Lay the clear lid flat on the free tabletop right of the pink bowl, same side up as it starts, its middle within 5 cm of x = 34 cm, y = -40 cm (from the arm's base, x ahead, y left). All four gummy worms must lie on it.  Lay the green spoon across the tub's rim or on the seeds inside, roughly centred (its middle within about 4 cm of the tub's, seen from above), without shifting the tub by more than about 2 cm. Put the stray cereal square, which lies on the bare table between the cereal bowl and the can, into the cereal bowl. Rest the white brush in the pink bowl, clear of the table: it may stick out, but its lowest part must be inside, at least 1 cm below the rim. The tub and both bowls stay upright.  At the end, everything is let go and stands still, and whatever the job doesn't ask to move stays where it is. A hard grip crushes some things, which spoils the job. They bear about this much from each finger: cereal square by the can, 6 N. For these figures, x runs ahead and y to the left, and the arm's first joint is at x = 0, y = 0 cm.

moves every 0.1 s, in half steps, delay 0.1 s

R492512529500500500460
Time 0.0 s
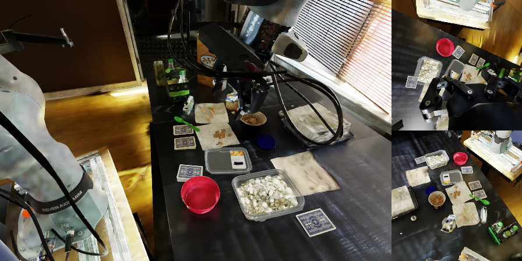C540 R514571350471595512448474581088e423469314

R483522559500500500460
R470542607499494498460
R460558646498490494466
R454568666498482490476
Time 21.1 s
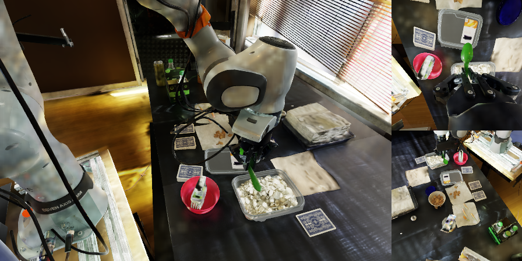C540 R536616337500600500598500517016e446476327

R559544439
R544548465
R533550480
R527544491
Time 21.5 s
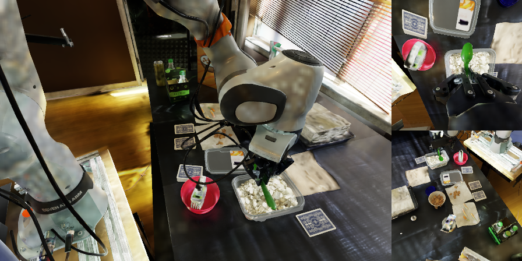C540 R542620327499600500599501517016e452479327

R524540496
R524530496501494497490
R524524496500496496490
R524520495502496495490
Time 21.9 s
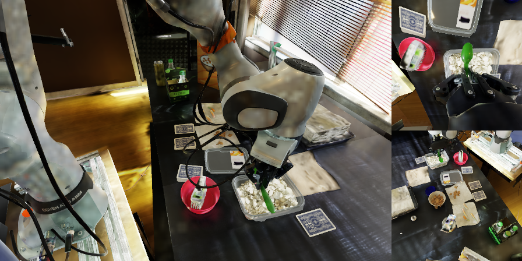C540 R542623327497600499598503517016e455481329

R524518495502496495490
R524516495502496495490
R524516495502496495490
R519516494500496496490
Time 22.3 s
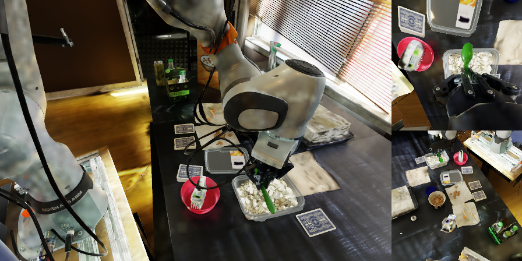C540 R544624327498600500598502518016e456481329

R514512497
R508508499
R503502503
hold
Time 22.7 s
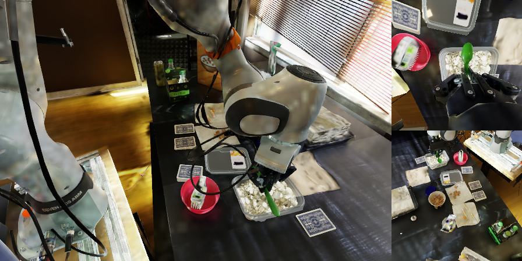C540 R545626326499600500598501519016e458483329

R498496501
R497496499
R497496499
R497496499
R496496500
R496496500
R496496500
R496496500
R496496500500500500518
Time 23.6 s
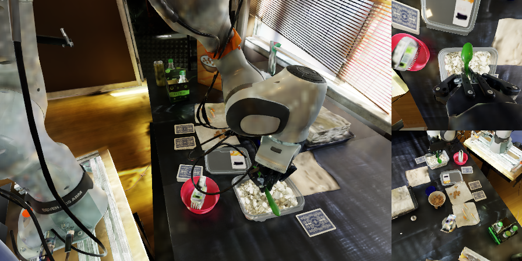C540 R546626327500600500598500519016e458483329

R496496500500500500518
R494474511500500500518
R489454522500500500509
R471448572
